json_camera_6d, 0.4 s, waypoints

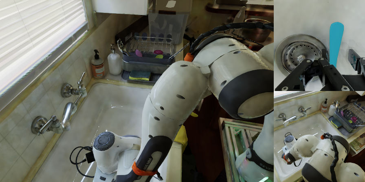R -95 415 758, 1 76 65, 89 -30 33, 45. Camera 828, 0 -75 -66
{"arm": {"position": [-0.095, 0.415, 0.758], "rotation": [-0.446, -0.581, 0.681, 0.895, -0.301, 0.330], "gripper": 0.045}}

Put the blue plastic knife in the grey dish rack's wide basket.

{"arm": {"position": [-0.097, 0.421, 0.766], "rotation": [-0.452, -0.580, 0.677, 0.892, -0.301, 0.337], "gripper": 0.045}}
